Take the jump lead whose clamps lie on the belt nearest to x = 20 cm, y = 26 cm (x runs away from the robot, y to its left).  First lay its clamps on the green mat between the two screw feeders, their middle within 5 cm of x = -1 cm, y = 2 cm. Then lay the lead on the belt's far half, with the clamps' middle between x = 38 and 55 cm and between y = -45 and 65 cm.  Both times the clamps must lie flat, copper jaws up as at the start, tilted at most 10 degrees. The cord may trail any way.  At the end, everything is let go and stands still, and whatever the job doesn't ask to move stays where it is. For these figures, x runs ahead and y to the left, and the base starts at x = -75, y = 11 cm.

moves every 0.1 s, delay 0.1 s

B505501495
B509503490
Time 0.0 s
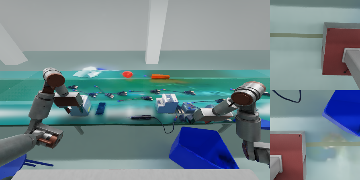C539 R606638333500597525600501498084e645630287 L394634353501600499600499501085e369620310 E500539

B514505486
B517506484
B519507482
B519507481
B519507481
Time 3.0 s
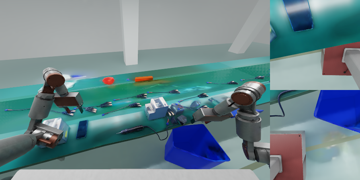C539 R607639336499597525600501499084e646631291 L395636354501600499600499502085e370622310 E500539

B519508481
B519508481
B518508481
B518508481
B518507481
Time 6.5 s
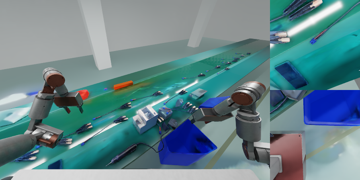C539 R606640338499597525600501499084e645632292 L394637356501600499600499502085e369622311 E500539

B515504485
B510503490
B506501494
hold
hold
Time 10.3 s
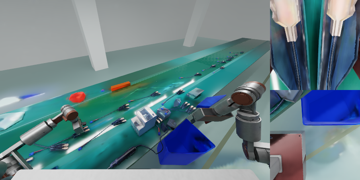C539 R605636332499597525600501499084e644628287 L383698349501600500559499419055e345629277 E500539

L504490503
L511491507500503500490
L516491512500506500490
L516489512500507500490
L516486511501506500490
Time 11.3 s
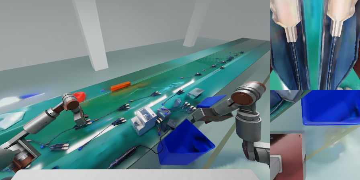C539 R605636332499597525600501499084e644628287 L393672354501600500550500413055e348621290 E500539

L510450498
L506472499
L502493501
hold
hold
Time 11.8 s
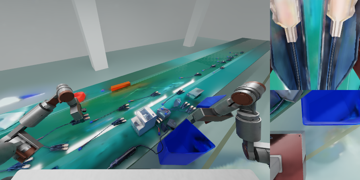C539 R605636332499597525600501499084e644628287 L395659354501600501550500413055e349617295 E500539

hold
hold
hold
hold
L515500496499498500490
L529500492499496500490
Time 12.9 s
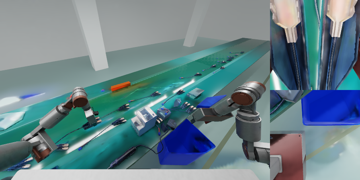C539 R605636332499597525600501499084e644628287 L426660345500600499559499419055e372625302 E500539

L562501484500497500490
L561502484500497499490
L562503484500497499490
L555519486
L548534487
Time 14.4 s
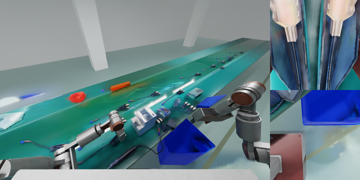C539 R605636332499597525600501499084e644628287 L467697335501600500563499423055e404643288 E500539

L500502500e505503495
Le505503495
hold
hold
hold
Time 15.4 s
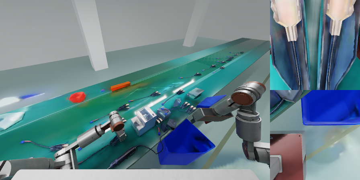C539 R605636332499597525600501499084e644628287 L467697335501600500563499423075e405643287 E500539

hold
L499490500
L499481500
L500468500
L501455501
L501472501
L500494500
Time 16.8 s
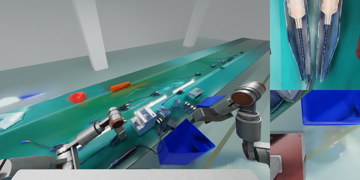C539 R605636332499597525600501499084e644628287 L467690335500600500563500423075e406642289 E500539

L499520500
L499514499
L500509500e504505492
L500506500e505504492
L501502499500500500460
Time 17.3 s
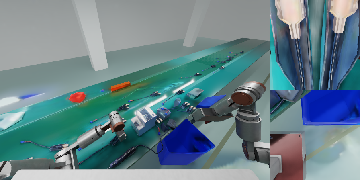C539 R605636332499597525600501499084e644628287 L466698335500600500563501422075e405644286 E500539

L500500500500500500460
L500500500500500500460
L500500500500500500460
L500500500500500500460
L500500500500500500460
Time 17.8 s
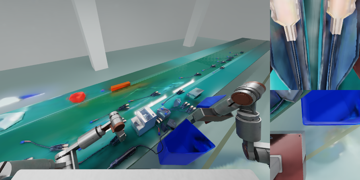C539 R605636332499597525600501499084e644628287 L466698335500600501563501423055e406644286 E500539

L500491500
L500482500
L500465500
L500450500
L499446502
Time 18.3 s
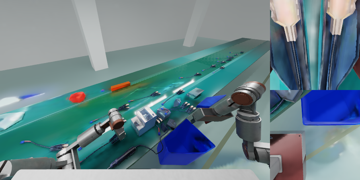C539 R605636332499597525600501499084e644628287 L466687334500600500563501422055e408642288 E500539

L497446503
L487450507
L478454512
L486475508e488487518
L497494502e490493509
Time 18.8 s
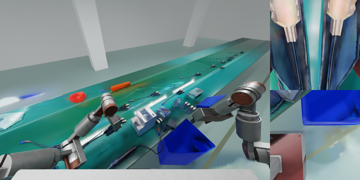C539 R605636332499597525600501499084e644628287 L460660338500600501563501423055e411635297 E500539

hold
hold
hold
hold
hold
L486500507
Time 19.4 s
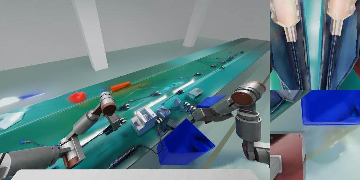C539 R605636332499597525600501499084e644628287 L460660338500600501563501422055e406633300 E500539

L473500513
L459500520500501500490
L449500525e454491508
L445500527e452488507
L444500527500501500490
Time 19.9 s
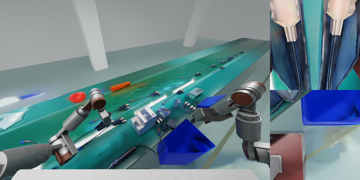C539 R605636332499597525600501499084e644628287 L438661348500600500562500421055e390630302 E500539

L445500526
L446500526
L445500526500500500490
L445500526
L446500526500501500490
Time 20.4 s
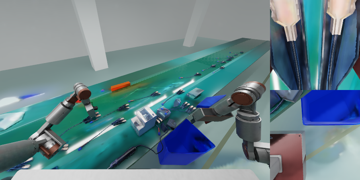C539 R605636332499597525600501499084e644628287 L408661363500600500560500420055e370623303 E500539

L446499526
L446499526
L446499526500500500490
L445500526
L445499526500500500490
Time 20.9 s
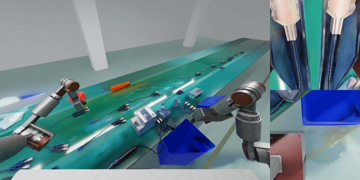C539 R605636332499597525600501499084e644628287 L379662377500600500559499419055e357612304 E500539

L446501526
L447503527501501500490
L454518523
L460533520
L476546511
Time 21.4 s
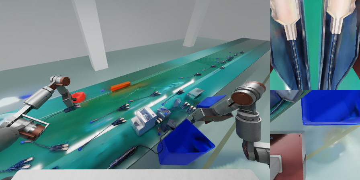C539 R605636332499597525600501499084e644628287 L352670390501600500558499418055e353603308 E500539

L491555504
L498548502
L501539500
L501529500
L500522499
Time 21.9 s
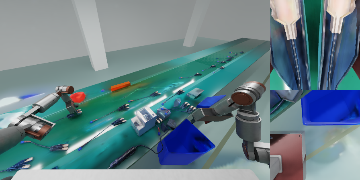C539 R605636332499597525600501499084e644628287 L350693392501600501558500419055e358604311 E500539

L501514500
L501510500
L500507500
L500504500
hold
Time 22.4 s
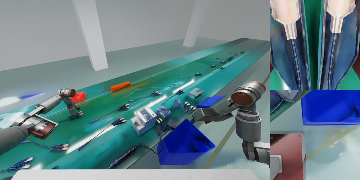C539 R605636332499597525600501499084e644628287 L350698391501600500558500419055e361605312 E500539

hold
hold
hold
L500500501500500500521
L500500501500500500521
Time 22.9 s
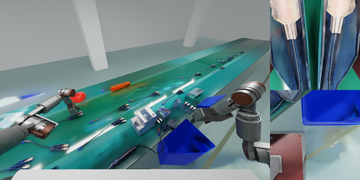C539 R605636332499597525600501499084e644628287 L349699391501600500558500419061e361604312 E500539

L501500500500500500514
hold
hold
hold
L500489501499500501509
L501478502499500501509
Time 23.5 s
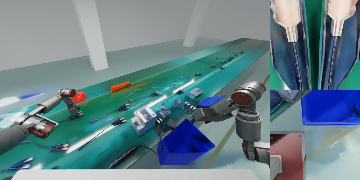C539 R605636332499597525600501499084e644628287 L350698391500600500558499418082e360604312 E500539

L506460502
L510446501
L515444501
L519444502
L512468501
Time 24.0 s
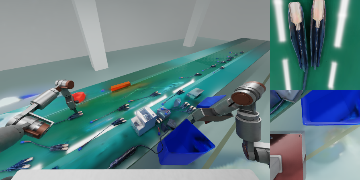C539 R605636332499597525600501499084e644628287 L357671392500600499558500418084e356601311 E500539

L502493500
hold
hold
hold
hold
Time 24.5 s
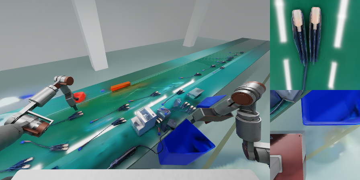C539 R605636332499597525600501499084e644628287 L358668393500600500557500418084e356600312 E500539

hold
hold
hold
hold
hold
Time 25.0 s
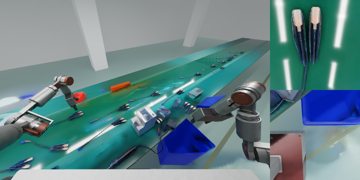C539 R605636332499597525600501499084e644628287 L358668393500600500557500418084e356600312 E500539

hold
hold
hold
hold
hold
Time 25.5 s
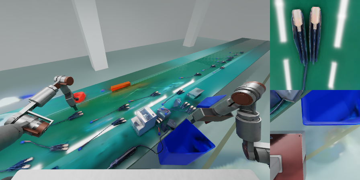C539 R605636332499597525600501499084e644628287 L357668393500600500557500418084e356600312 E500539

done
